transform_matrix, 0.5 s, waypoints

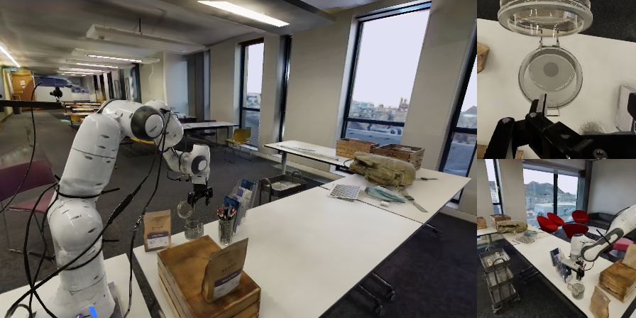R 529 267 148, -2 2 -100, 99 17 -2, 87. Camera 14 -739 717, 58 77 -26, 80 -59 3
matrix: -0.166 0.986 -0.019 0.529 0.986 0.166 0.019 0.267 0.022 -0.015 -1.000 0.148; gripper: 0.087

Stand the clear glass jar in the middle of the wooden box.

matrix: -0.165 0.986 -0.002 0.530 0.986 0.165 0.004 0.268 0.004 -0.001 -1.000 0.144; gripper: 0.088
